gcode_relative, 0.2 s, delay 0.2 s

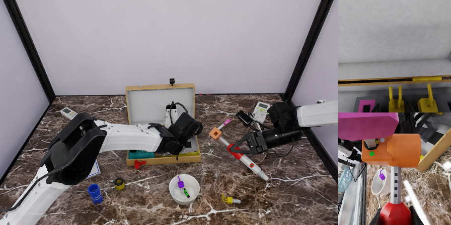R 312 -204 100, -5 93 -36, 60 -26 -76, 30. L 452 -2 44, 85 7 -53, 7 -100 -3, 30. Camera -169 -1 663, 76 0 -65, 0 -100 -1

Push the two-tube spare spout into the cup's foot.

T1 G91 G1 X0.0 Y0.0 Z0.0 A0.0 B0.0 C0.0 S17.4
T2 G91 G1 X0.1 Y0.6 Z0.2 A0.0 B0.0 C0.0 S29.5
